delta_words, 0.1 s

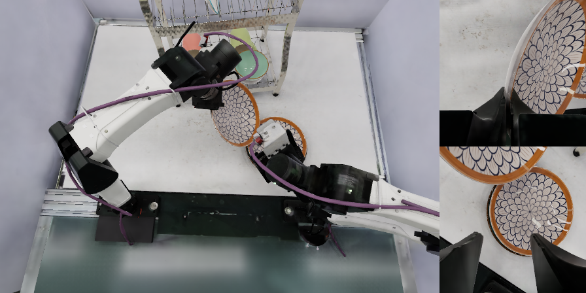R 137 624 172, -31 65 69, 81 -20 55, 56. L -24 604 314, 12 90 42, 99 -8 -9, 4. Camera 827, 0 95 30, 100 0 0

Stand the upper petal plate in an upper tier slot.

R left 12 up 12 away 3 tipaway 12 cw 1 tipright 1 open 5 L left 4 up 25 tipaway 1 cw 3 tipright 2 close 4
